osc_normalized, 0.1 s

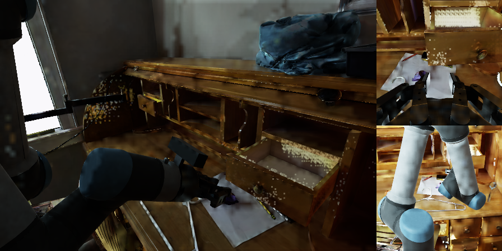R 557 -64 176, 81 22 -55, 27 -96 0, 36. Camera 378 -407 504, 29 87 -39, 94 -34 -6

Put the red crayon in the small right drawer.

[0.000, 0.151, -0.056, -0.008, 0.020, -0.019, 0.15]
